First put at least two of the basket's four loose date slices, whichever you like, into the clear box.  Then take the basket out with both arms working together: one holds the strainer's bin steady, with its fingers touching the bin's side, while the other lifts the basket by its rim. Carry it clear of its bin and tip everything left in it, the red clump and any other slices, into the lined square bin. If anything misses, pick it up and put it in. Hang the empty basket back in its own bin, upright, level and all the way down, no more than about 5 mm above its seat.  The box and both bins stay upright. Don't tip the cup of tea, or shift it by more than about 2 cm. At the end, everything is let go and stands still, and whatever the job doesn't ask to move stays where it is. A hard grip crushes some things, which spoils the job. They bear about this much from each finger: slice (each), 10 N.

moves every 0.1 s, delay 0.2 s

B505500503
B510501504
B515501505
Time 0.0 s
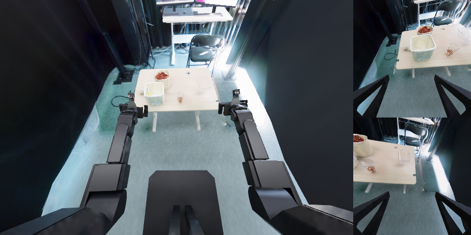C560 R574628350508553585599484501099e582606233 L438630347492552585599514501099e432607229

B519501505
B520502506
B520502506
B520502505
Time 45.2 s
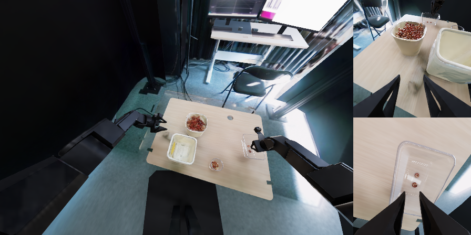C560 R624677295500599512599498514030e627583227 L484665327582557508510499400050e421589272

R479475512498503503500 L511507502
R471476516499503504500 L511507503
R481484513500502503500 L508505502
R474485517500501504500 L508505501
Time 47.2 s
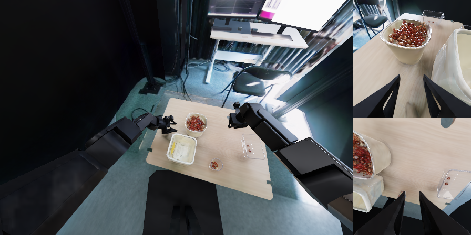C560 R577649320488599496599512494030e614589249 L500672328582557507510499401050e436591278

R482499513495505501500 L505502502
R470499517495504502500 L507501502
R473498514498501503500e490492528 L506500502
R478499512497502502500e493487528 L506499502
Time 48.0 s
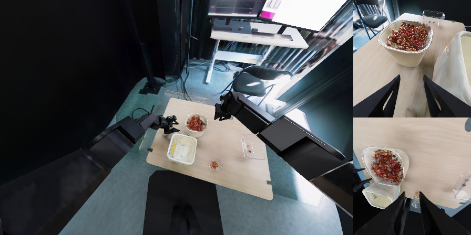C560 R559646330483598490598516486030e605585269 L504672328582557507510499400050e439591279

R489516507496503500500e491490520 L505500503
R496515509497503498500 L507500503
R497510506498503500500 L506499503
R495511500 L505499502
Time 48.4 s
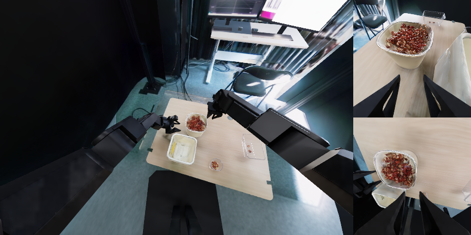C560 R552649334482598488597516484030e599584275 L506672328582557507510499400050e441591279

R500512501e498494508 L503500503
R502514499e500492509 L504499503
R507511501499500497500 L505499503
R508509502 L504499502
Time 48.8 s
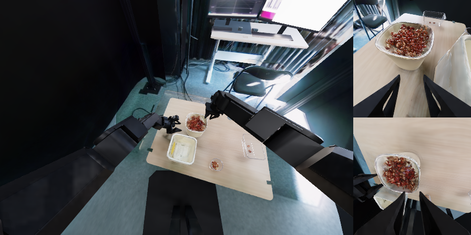C560 R549653334479597487597519484030e597584277 L507673328582557507510499400050e442591280

R506509501 L503500502
R505509500 L503499502
R503509499 L503499502
R501506498e499496505 L503499502
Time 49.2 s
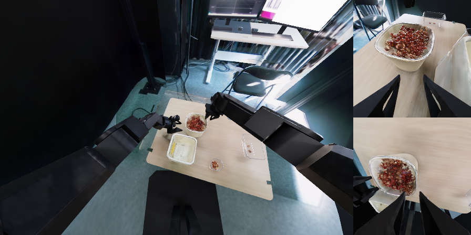C560 R551656335482598488597516484030e596583279 L508673328582557507510499400050e443591280

R499505498e500496505 L503499502
R504502501 L503499502
R504500503 L502499502
R504500503 L501499502
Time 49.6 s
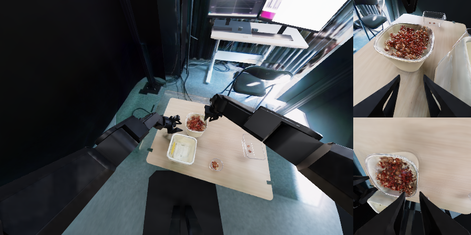C560 R549657333481597486597517484030e596582279 L509672328582557507509499400050e443591280

R504500503
R503500502
hold
hold
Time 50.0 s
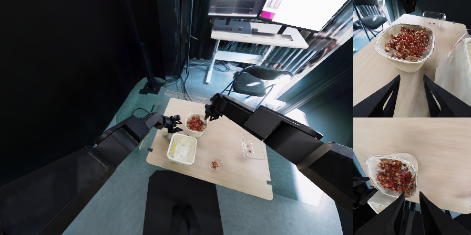C560 R550657334481597487597517484030e596582280 L509672329582557507509499400050e444591280

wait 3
R500509500 L507501502
R500517500 L513502503501501500500
R500520498 L517500503
R496514496498501501500 L511501501
R495512495 L504503499
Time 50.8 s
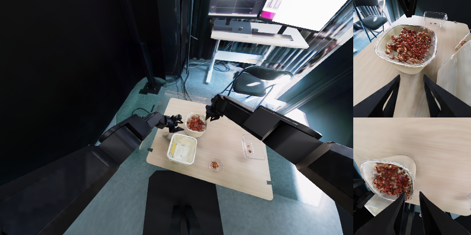C560 R552661335482598488597516483030e595582280 L514672330582557507509500400050e447590282

R497512497 L499504499
R497512497 L501502499
R496511496 L504500500
R496510496 L505500500
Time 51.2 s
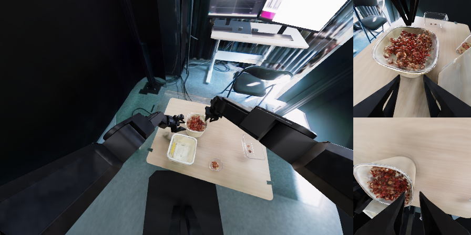C560 R552664335481597487597516483030e593583281 L515673330582557507509500400050e449589283

R496510496 L504500499
R496510496 L503501499
R495507496 L503500499
R496505496 L502500499
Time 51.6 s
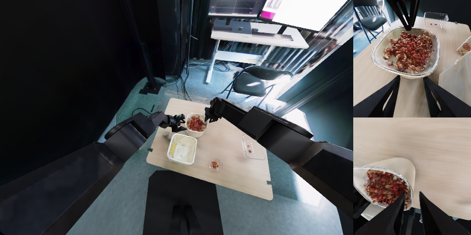C560 R552667336481597487597516483030e592583281 L516673331581557507509500400050e451589284

R496503497 L502500499
R495503497 L502500499
R495503496 L502500499
R495503496 L502499499
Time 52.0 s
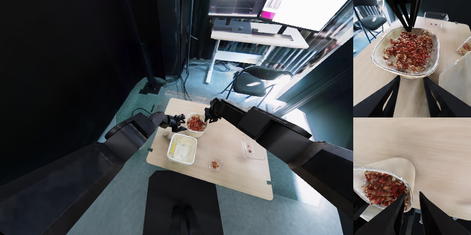C560 R552668336482597487597516482030e591583281 L516673330581557507509500400050e451589284

R496503497
R497503496
R499502497
R500502498
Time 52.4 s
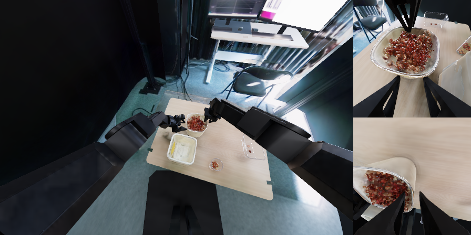C560 R551668335481597487597517483030e591584281 L516673330581558507509500400050e451589284

hold
R500500500500500500470
R500500500500500500470
R500500500500500500484
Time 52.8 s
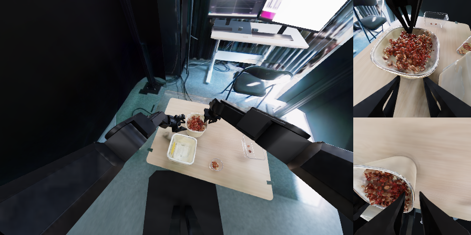C560 R551668335481597487597517482016e590584281 L516673330581558507509500400050e451589284

R500500500500500500491
R500500500500500500491
R500500500500500500491
hold
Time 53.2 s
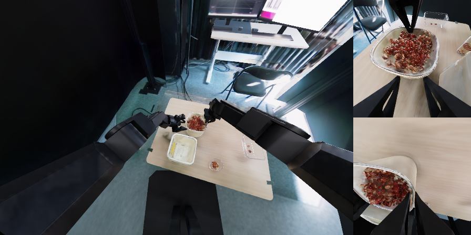C560 R551668335481597486597517483009e591584281 L516672331581558507509500400050e451589284

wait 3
R502500500 L500501500
R503498501 L501501500
R503494502
R502490504 L502502500
R501484505 L502502500
R501479506 L502502499
R500476506 L502502500
R500475507 L502502500
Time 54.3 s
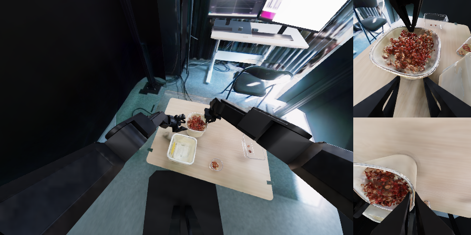C560 R551666334481597485597516481009e592584280 L517672330582557507509500400050e451589284

R501480508503498500491 L502502500
R501481508503498500491
R501482507
R501482507503498499491
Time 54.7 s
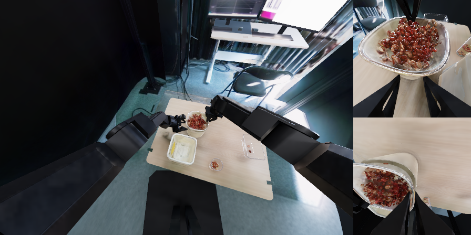C560 R551661333480597484597517481009e595582280 L517673330582557507509500400050e452589284

R501483507503498499491e509488507
R501483507503498500491e509487507
R505483508503498499491
R504485507
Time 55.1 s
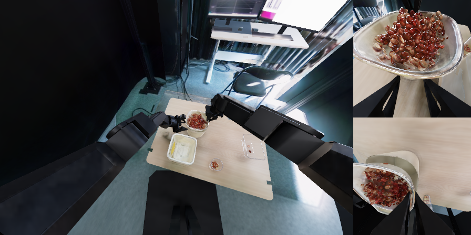C560 R550657332480597484597517481009e597581280 L518673330582557507509500400050e452589284

R502487507
R501489507
R502491508
R503492508
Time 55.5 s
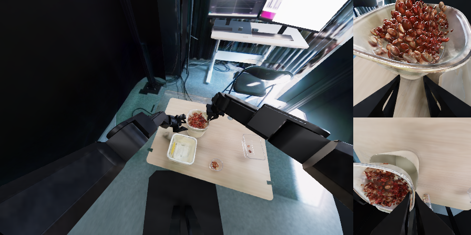C560 R551654332480597484597517481009e599579280 L518673330582557507509500400050e452589284

R503492508
R504493507
R502494506
R501497503
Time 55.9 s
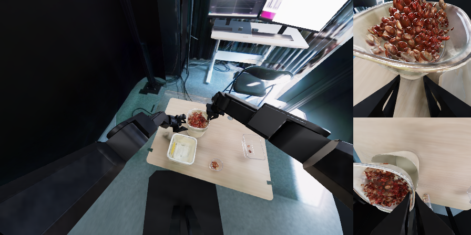C560 R551653334480597485597517482009e599579281 L518673330582557507509500400050e452589284

hold
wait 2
L486500499
L470500497
L458501497
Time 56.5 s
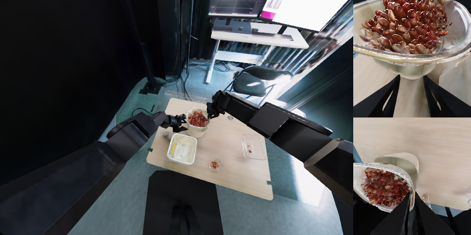C560 R551652334480597486597517482009e599578281 L518672330582557507508500400050e450589284

R495494495505501499491 L453503496499496500500
R490488491510501498491 L459500494498494499500
R483485485511498499491e511504488 L465494497500494498500
R481492481510498499491e507507488 L464491501501493498500
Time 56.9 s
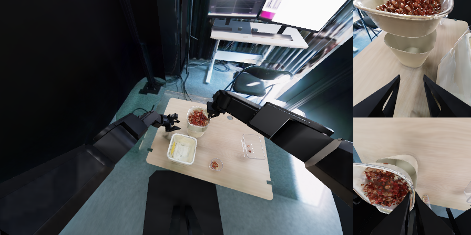C560 R551648335484598494597515482009e601578280 L502672331581558509511500401050e439589280

R483494483510498499491 L463489503500491499500
R484496483509499499491 L463489502500490499500
R486498484509499498491 L463488502500491498500
R488498486511499498491 L462489501500491499500
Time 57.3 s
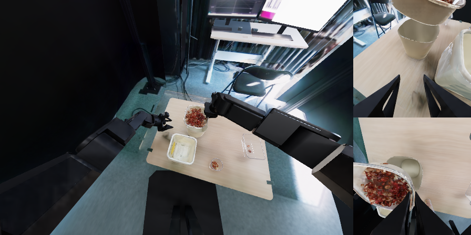C560 R546644332486599508598515484009e603580277 L490668333580558517521500402050e429591274

R488499485510499499491 L462489504501490499500
R487500483510499499491 L462489502501491499500
R488500485510500498491 L463491500500491500500
R487500485508499499491 L467490501500492499500
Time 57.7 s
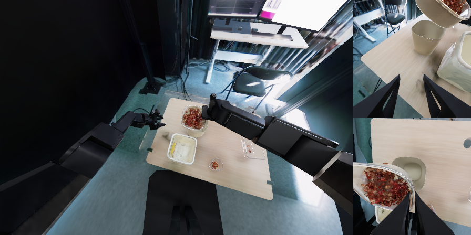C560 R543642329491596528598513486009e603584272 L476663336577557528535500406050e418591266

R488501488505499500491 L475493499500494499500
R486499487508499499491 L485497498
R484498487511500498491 L493500495
R478501481508498500491 L496501495
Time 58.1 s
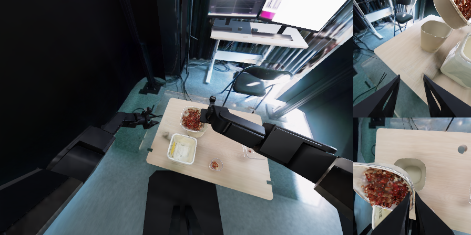C560 R542640327496591541599510486009e602587269 L467660338574557534542500409050e414591262

R481503485504498501491 L496501495
R487501489503499501491 L495501495
R490500493505500500491 L496501495
R487501490505500500491 L495501496
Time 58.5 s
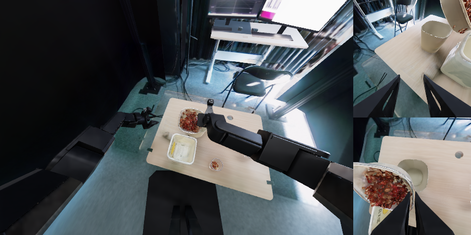C560 R538639323497587550599510488009e600590266 L467660337575557534542500409050e413591261

R485502488505499500491e488515487 L496500498
R485501488505499500491e488515486
R487503487503500501491
R491502492
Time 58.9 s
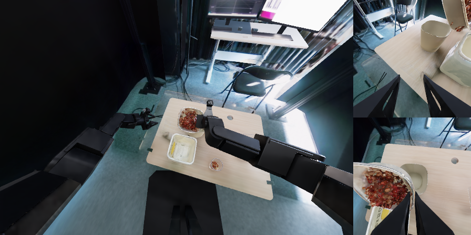C560 R536638321499582557599508490009e598593264 L466660336574557535542500409050e413591260

R493502495
R494503496
R494503495
R494503495
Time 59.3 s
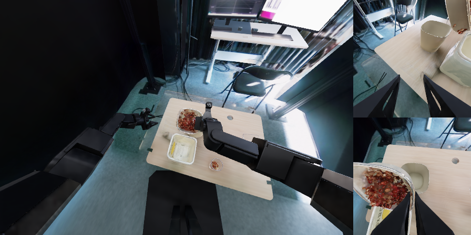C560 R535637321499581559599509490009e597594262 L466660336574557535542500409050e413591260

R494503495
R495502496
R497501498
hold
hold
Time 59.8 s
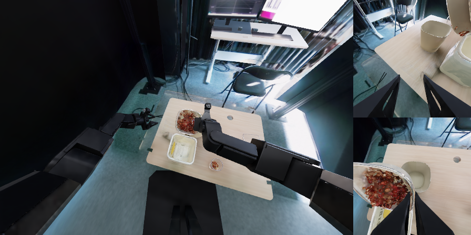C560 R534638320499581559599509490009e596595261 L466660336574557535542500409050e413591260

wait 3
R499500495507500498491
R497499491515500496491
R493505482515499496491
R492506481514499496491
R496504485515500496491e490518463
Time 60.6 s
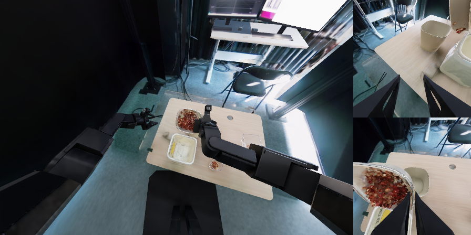C560 R533636318502567574599507491009e595599255 L466660336574557535542500409050e413591260

R498505488516500495491e490517461
R501511484513502495491
R502509484515501493491
R502507486515501494491
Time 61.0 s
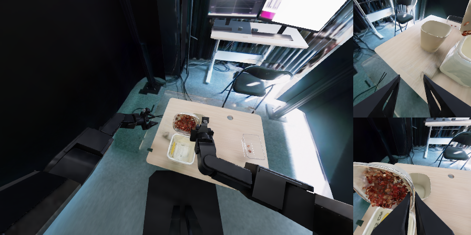C560 R530634313503548588600505494009e591605243 L466660336574557535542500409050e413591260

R500509485514501495491
R500509487513501494491
R502509487512502494491
R501508488513501494491e488505474
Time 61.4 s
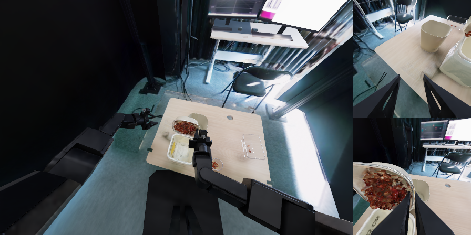C560 R528633306506521598600500494009e587609229 L466660336574557535542500409050e413591260

R501509487512501495491
R501511485512502495491
R501511485512502494491
R500513483511501494491
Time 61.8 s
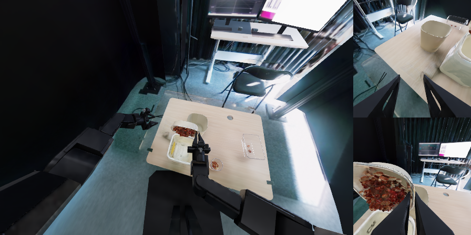C560 R527631301507496600600496493009e582610220 L466660336574557535542500409050e413591260

R499513480511501495491
R501516480508501495491
R501517484506501495491
R502514487505501496491
